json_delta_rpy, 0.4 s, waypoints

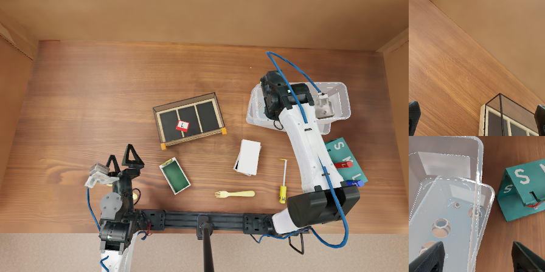R 357 -310 226, 9 -76 -65, -99 -14 3, 52. L 228 286 176, 95 25 -19, 31 -76 58, 94. Camera 156 9 862, 20 0 -98, 4 -100 0

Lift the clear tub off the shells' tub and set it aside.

{"right": {"position": {"x": 11.5, "y": -4.6, "z": -2.3}, "rotation": {"roll": 0.0, "pitch": -1.2, "yaw": -4.4}, "grip": 0.54}, "left": {"position": {"x": 0.0, "y": 0.0, "z": 0.1}}}
